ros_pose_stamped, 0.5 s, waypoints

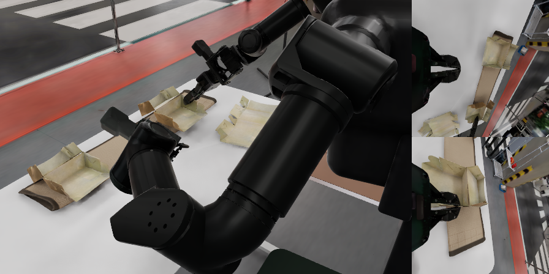R 613 -314 70, 65 6 -76, -8 -99 -15, 2. L 461 135 111, 53 -35 -77, -2 -91 40, 0. Camera -95 757 737, 43 -73 -54, -86 -51 0
right_pose: {position: {x: 0.6126, y: -0.3140, z: 0.0698}, orientation: {x: -0.935, y: 0.064, z: -0.343, w: 0.057}}
right_gripper: {position: 0.0020}
left_pose: {position: {x: 0.4608, y: 0.1354, z: 0.1110}, orientation: {x: 0.940, y: 0.045, z: 0.270, w: 0.201}}
left_gripper: {position: 0.0000}

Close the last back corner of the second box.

right_pose: {position: {x: 0.6257, y: -0.3145, z: 0.0666}, orientation: {x: -0.935, y: 0.065, z: -0.344, w: 0.059}}
right_gripper: {position: 0.0000}
left_pose: {position: {x: 0.4609, y: 0.1354, z: 0.1110}, orientation: {x: 0.940, y: 0.045, z: 0.270, w: 0.202}}
